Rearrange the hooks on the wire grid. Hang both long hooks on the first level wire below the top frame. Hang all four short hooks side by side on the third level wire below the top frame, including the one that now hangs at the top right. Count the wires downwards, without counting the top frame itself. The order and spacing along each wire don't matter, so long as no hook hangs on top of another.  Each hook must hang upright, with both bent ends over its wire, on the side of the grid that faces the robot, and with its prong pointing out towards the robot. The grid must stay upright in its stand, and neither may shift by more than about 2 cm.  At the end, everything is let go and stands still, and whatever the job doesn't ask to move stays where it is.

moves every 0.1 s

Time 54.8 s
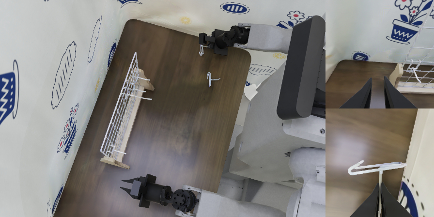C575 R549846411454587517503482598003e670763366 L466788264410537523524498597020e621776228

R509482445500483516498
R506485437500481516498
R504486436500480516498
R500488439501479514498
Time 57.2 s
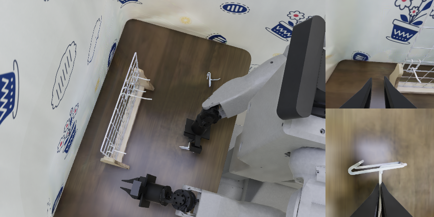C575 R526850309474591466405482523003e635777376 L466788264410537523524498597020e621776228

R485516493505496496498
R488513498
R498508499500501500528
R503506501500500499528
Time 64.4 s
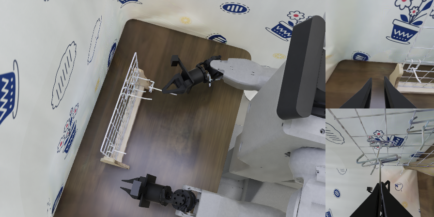C575 R498785343412486454491599488003e645777329 L466788264410537523524498597020e621776228

R483477503487502492497e489503493
R483477502488502493497e495504510
R486482503491500493497
R487486508493500494497
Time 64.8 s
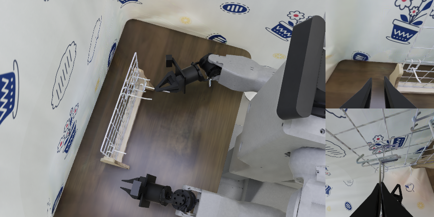C575 R492779342411491456504596472003e642778329 L466788264410537523524498597020e621776228

R486485504492500496497e496505526
R485487504494501498497e499506536
R488493504497500497497e499505539
R493496506
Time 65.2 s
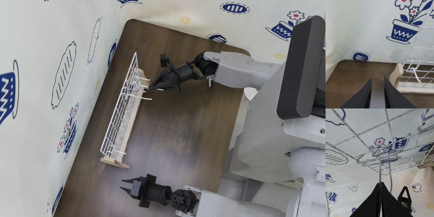C575 R487776343410492457509593466003e640779337 L466788264410537523524498597020e621776228

R497496505
R499496503
R500497502
R500497502
R499497502
R500497502
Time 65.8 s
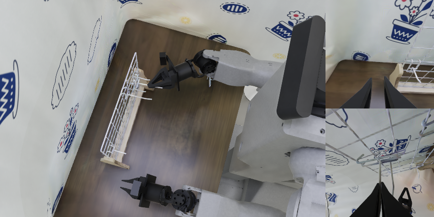C575 R486776344410492457508594466003e640780339 L466788264410537523524498597020e621776228

R500498501
hold
hold
hold
R496498503
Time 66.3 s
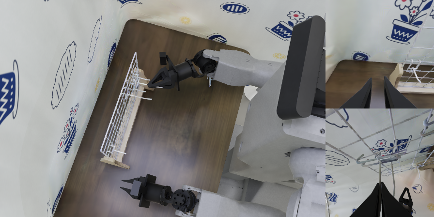C575 R486775344410492457508593465003e640780340 L466788264410537523524498597020e621776228

R491496505501500501497
R488497505e491504517
R487497504e490504518
R492502503
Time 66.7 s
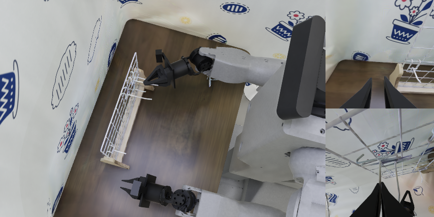C575 R483774346410492457507594466003e637781343 L466788264410537523524498597020e621776228

R494503502
R497507500
R499510499
R500512499e502500509
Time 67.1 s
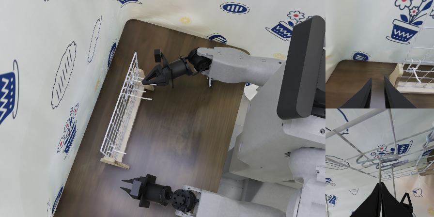C575 R481777346410491458507594466003e636781345 L466788264410537523524498597020e621776228

R500513499500500502497e502500513
R500509500
R499505501
hold
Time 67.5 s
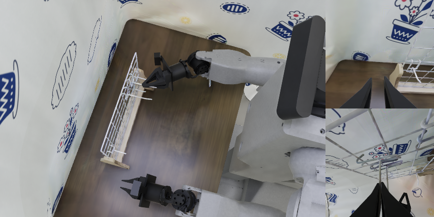C575 R481780346410489458505594465003e637781347 L466788264410537523524498597020e621776228

hold
hold
R500501500501499500517
R500500500501499500517
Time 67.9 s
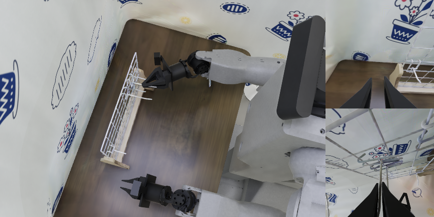C575 R481780346410490458505594466012e636781347 L466788264410537523524498597020e621776228

R500500501501500500514
hold
hold
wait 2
R514502503
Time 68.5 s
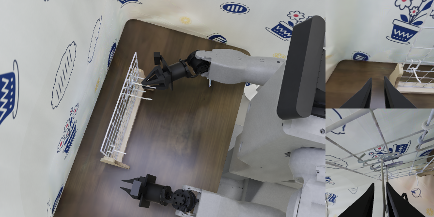C575 R482779346410490457505594466019e638781348 L466788264410537523524498597020e621776228

R529503506
R542510510507502501500
R546516513514505503500e548481513
R544520515520506505500e546479515
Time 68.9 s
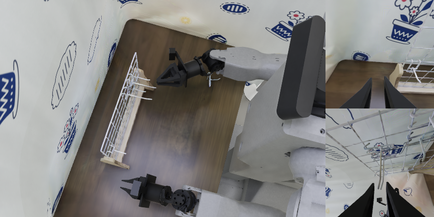C575 R496783350409491460499598480019e651776350 L466788264410537523524498597020e621776228

R542522519523507505500
R540524522525507505511
R539524522527506505511
R539527522528505504506
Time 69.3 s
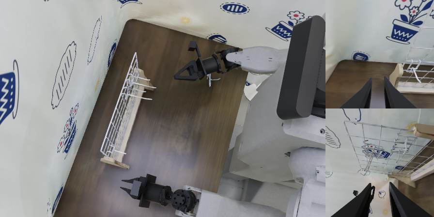C575 R511791359406497467490598519029e666767355 L466788264410537523524498597020e621776228

R538528523528505504500
R538529521528504502500
R538533520528503500500
R538533520528502499500
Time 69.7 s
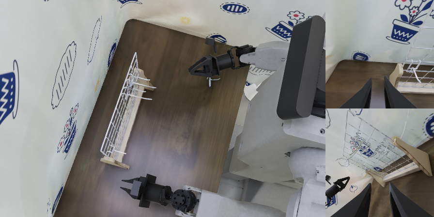C575 R526802368404506473489581558029e676759359 L466788264410537523524498597020e621776228

R536534519528501497500e520482503
R535535517528499494500e518483502
R534535516528498492500
R531537513526498490500
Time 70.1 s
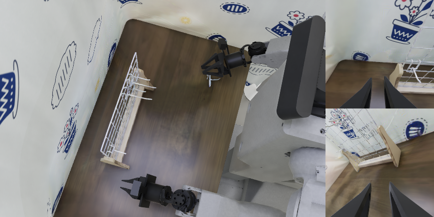C575 R539816374406524477493552585029e683752361 L466788264410537523524498597020e621776228

R530538512525497488500
R527537509524496485500
R524536506523495483500e506492505
R520534501519495483500e503497502
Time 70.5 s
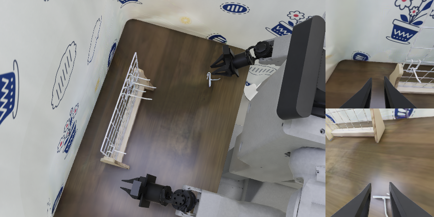C575 R550832380416552486495519598029e686748366 L466788264410537523524498597020e621776228

R514530499516497484500
R510527497513497486500
R506524498511497489500
R502519501507498493500
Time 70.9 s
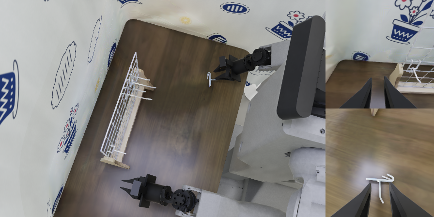C575 R554843378427568494494503600029e685749367 L466788264410537523524498597020e621776228

R500517500504499495500
R500510500502500497500
R499503500
hold
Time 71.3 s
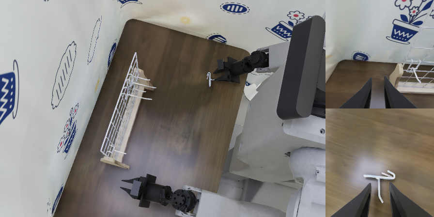C575 R554846378430571495493500600029e683750367 L466788264410537523524498597020e621776228

hold
R500503500
R500506500
R499506500
R499507499
R499507498
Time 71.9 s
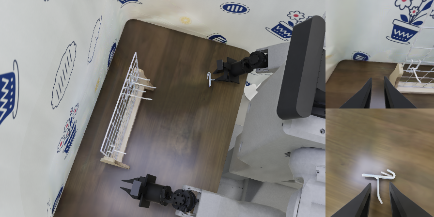C575 R554849379430571495493500600029e683751367 L466788264410537523524498597020e621776228

R499506498
R499506498
R499507499
R499506499
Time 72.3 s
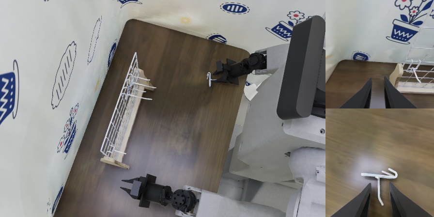C575 R554852378430571495493500600029e681752367 L466788264410537523524498597020e621776228

R499506499
R499507499
R499507499
R499506499
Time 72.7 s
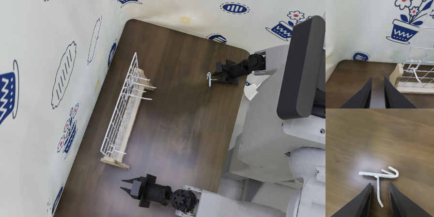C575 R554854379430571495493500600029e680754367 L466788264410537523524498597020e621776228

R499506498
R499507498
R499507498
R500500500
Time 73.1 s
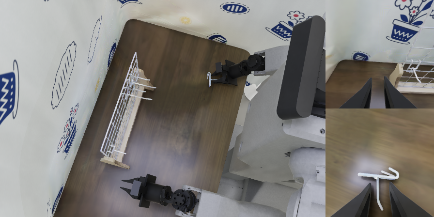C575 R553855379429570495493500600029e680754366 L466788264410537523524498597020e621776228

R500500500500500500500
hold
hold
R501501499500500500471
